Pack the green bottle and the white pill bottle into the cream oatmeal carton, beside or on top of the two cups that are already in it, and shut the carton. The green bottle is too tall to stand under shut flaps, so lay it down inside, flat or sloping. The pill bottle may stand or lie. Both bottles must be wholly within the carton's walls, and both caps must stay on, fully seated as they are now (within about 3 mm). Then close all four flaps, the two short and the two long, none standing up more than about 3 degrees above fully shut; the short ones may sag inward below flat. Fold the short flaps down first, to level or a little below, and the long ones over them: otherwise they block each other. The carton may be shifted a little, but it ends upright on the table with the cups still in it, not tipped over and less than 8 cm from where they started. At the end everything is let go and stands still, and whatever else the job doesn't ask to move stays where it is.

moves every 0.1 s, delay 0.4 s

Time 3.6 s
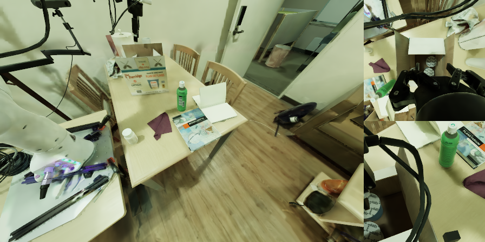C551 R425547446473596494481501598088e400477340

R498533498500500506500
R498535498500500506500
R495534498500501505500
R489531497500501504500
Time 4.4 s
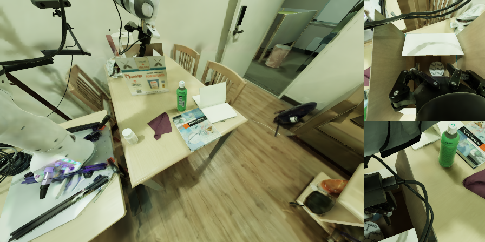C551 R422578442456590491482501598088e406482343

R488479497
R486475497
R483473496
R476474495
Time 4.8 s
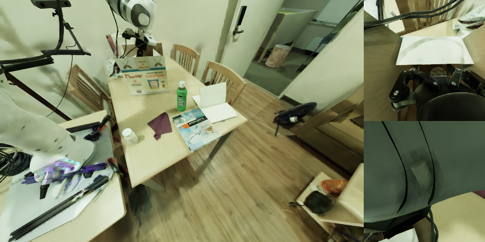C551 R416580442457590491482501598088e404480342

R471476494
R468485494
R471493495
R480499496
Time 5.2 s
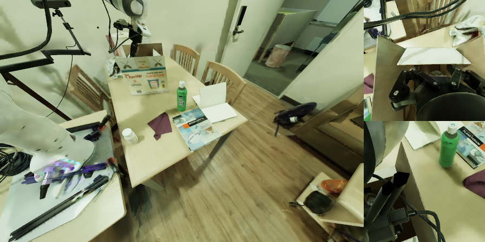C551 R409568440457590491482501598088e399475338

R485503497
R486504497
R485505498
R488503499
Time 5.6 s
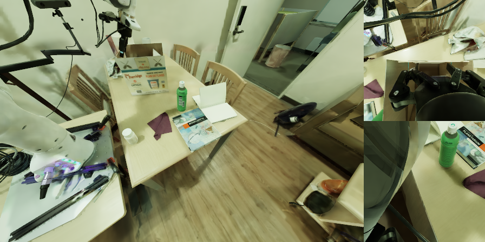C551 R396564438457590491481501598088e393470334

R492502499
R493502499
R493502499
R492502499
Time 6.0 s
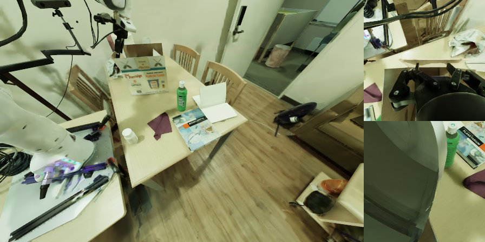C551 R391565437457590491481501598088e391469333

R493502498
R495501499
R498500500
hold
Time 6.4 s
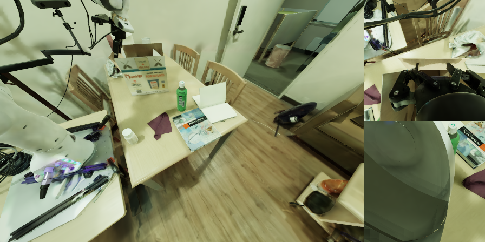C551 R389566436457590491482501598088e390468332

hold
hold
hold
hold
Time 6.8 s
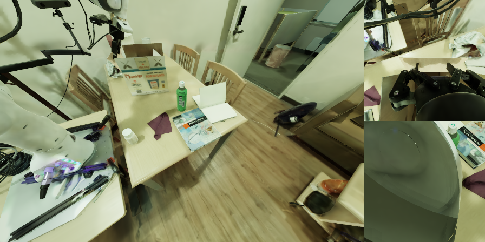C551 R387566436456590491482501598088e389468331

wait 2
R506484501
R513467502
R516455495500502501500
R514458489500506502500
R518479483501510502500
R523494479502512502500
R526504477503513502500
R525503478503514502500
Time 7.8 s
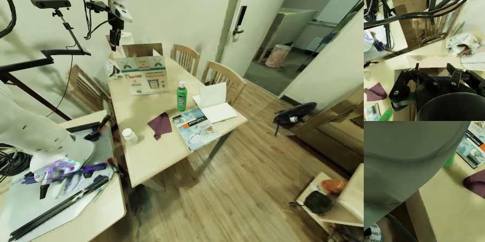C551 R393551435455589494486500599088e388466327

R524500478503514502500
R525501479503513502500
R525502479503513502500
R525501479503513502500
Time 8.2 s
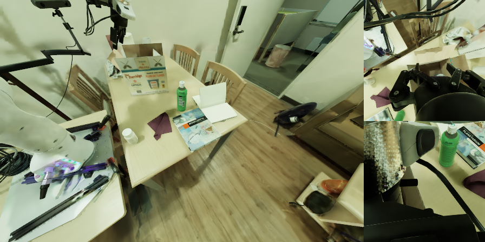C551 R406549426453588508509496599088e384461317

R525502478503514502500
R525502478503514502500
R525504480503515503500
R525504480503515503500
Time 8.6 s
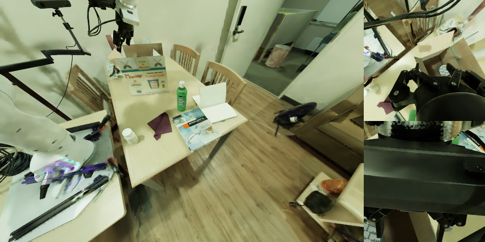C551 R417549417453586522530493595088e380459310

R525505480503516502500
R525506480503516502500
R525507481503517502500
R526508481503517503500
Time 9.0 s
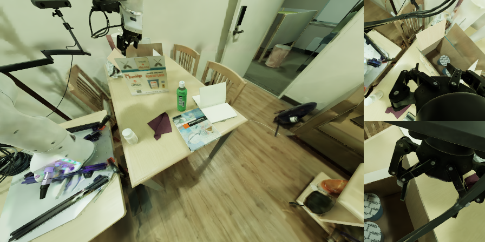C551 R427550410455583534549491587088e377458305

R526509481503517503500
R525509482503518503500
R525510483503518502500
R524511483503518502500
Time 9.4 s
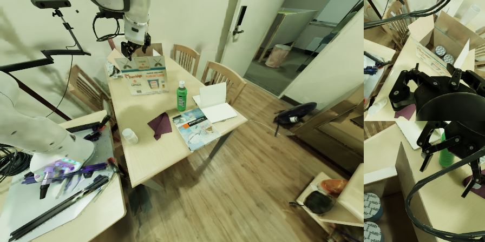C551 R439553402463579548570489571088e375458301

R524512483503518502500
R525512482504517502500
R525512483504516502500
R526512482503516502500
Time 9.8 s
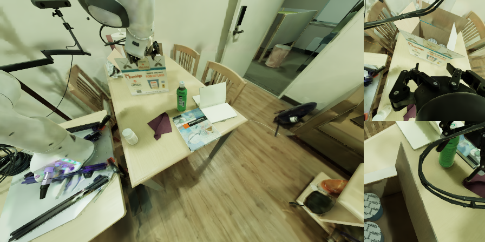C551 R452558393477575562589490545088e374457299

R526513482503515502500
R525513483503514503500
R526513482503514502500
R527513482502514502500
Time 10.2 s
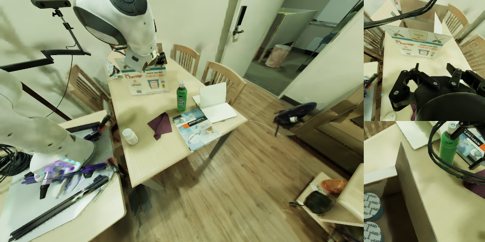C551 R463562386489572569597492524088e375457299

R525513483502513502500
R525513483503512502500
R527513482503512501500
R524512484502511501500
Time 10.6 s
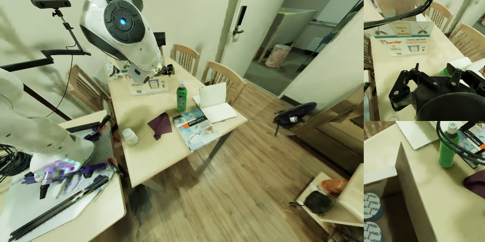C551 R475568377504569573600495499088e380458300

R520509488501509501500
R516507491501506501500
R510505495501503500500
R508504496501503500500
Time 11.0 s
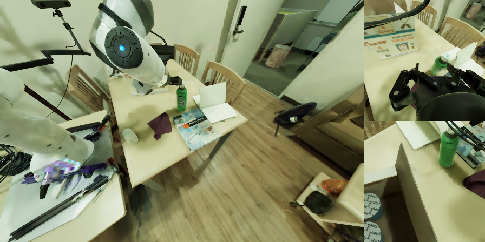C551 R485573370514567573598498482088e384459301

R508503496501503500500
R509504495501503500500
R508504496501502501500
R506503498501502501500
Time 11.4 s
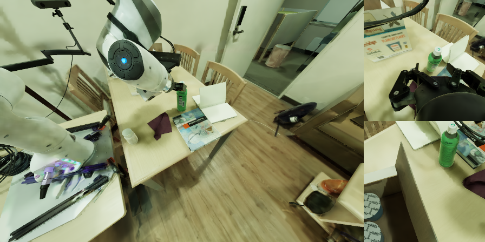C551 R490575367520566573597499474088e388459302

R506502498501502500500
R506503497501502500500
R507503497500502500500
R505502499
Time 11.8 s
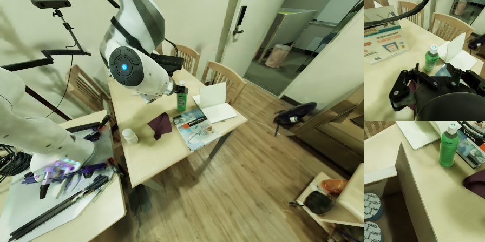C551 R492577365522565572595501470088e390460302

R502500501
hold
hold
hold
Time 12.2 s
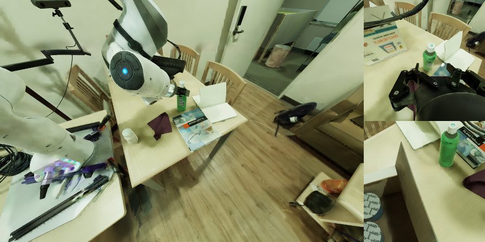C551 R494577363524565572595501468088e391460302

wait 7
R504509512
R507519523
R509523526
R510521523
R510517522
R508519522
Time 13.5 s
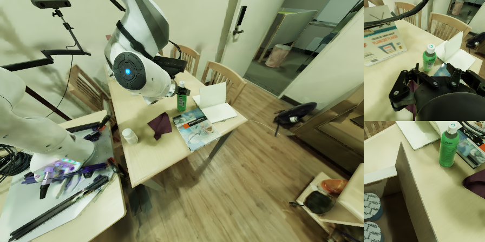C551 R495583370523565572595501469088e396462306

R507518519
R508512516
R506510513
R505510511
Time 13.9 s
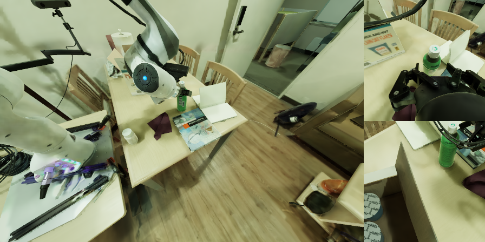C551 R498590378523565572595501469088e403466311

R503505506500500500460
R502500501500500500460
R500498499500500500460
R499499499500500500460
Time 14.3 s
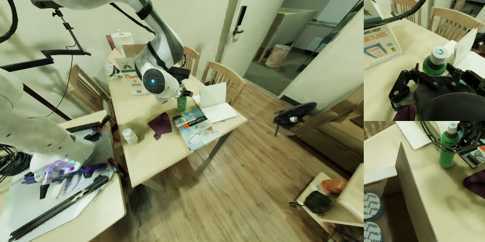C551 R500595384523565572595501468088e409469315

R499499500500500500460
R499499500500500500460
R499499500500500500460
hold
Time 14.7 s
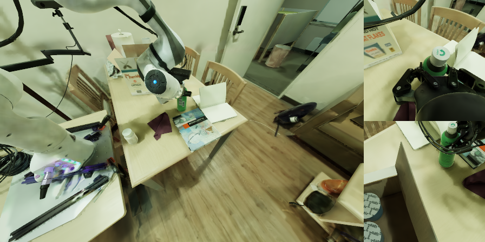C551 R501595384524565572595501468067e410470316

hold
hold
hold
R499481501
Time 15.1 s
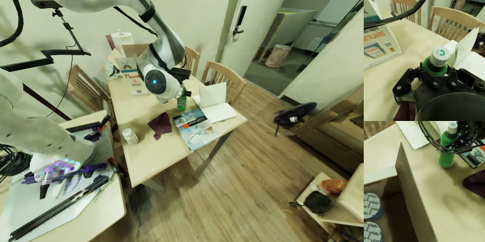C551 R501595384524565572595501468067e409469315

R497463501499498500490
R486449506497491498490
R476451509495486498490
R470459512494484499490
R472460511494483498490
R472459512494483497490
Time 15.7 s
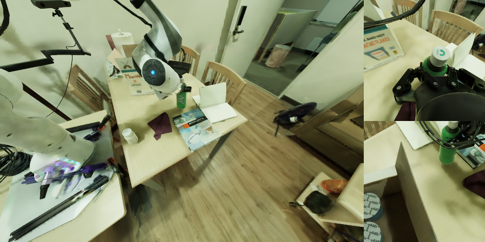C551 R497580386519567572597498477067e400465311

R471460511494483498490
R471459512494483498490
R472459511494483498490
R473459511494483497490
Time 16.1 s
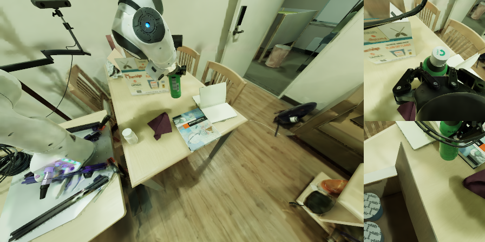C551 R485566390505572569600493499067e389460306

R472459512494483497490
R473460513494483498490
R474462512493483498490
R474466513493483497490
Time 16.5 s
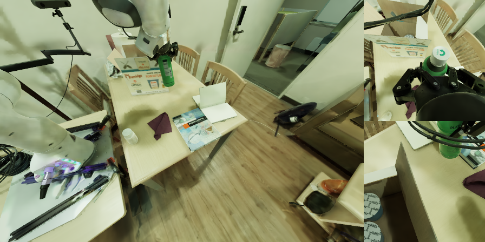C551 R472549395492578562596490526067e379458301

R474468514494483497490
R475472515494483498490
R477475514494483498490
R479480516494483497490
